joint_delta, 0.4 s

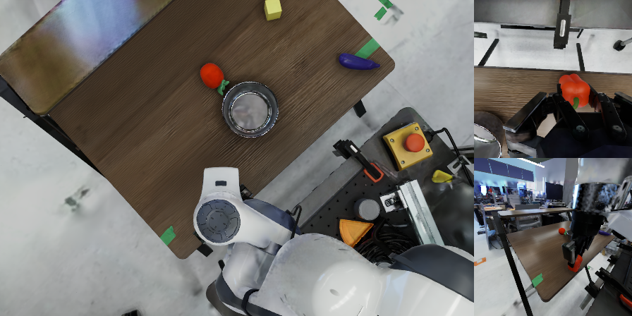R joints 20 23 1 -143 -5 165 20, 428 171 40, 0 0 -100, -9 100 0, 43. Camera 457 107 1414, 3 -2 -100, -65 -76 0

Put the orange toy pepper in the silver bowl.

R493462506490504473494460
